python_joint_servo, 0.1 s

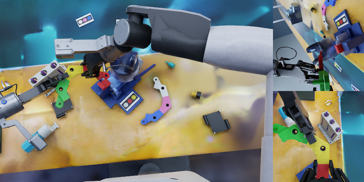R joints 89 17 -100 -84 67 32 28, 409 169 211, 1 66 -75, 100 4 5, 27. L joints -90 96 118 -110 52 -31 22, 378 230 232, 51 -78 -37, 8 47 -88, 29. Camera 151 -13 854, 25 3 -97, -9 -99 -6
right.servo_j([1.558, 0.295, -1.752, -1.474, 1.162, 0.559, 0.486])
right.gripper.move(0.027)
left.servo_j([-1.570, 1.669, 2.051, -1.915, 0.916, -0.535, 0.388])
left.gripper.move(0.029)

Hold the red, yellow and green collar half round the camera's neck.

right.gripper.move(0.000)
left.servo_j([-1.568, 1.670, 2.053, -1.916, 0.913, -0.535, 0.384])
left.gripper.move(0.028)
